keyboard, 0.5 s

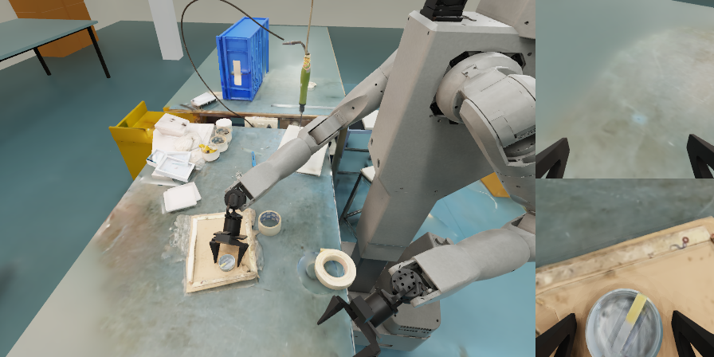R -133 790 468, -13 69 -71, -98 0 18, 75. L 151 669 198, -82 38 -43, -46 0 89, 90. Camera 819, 0 67 75, 100 0 0

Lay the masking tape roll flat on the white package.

R> d53 r58 w1 i5 q9 L> x1
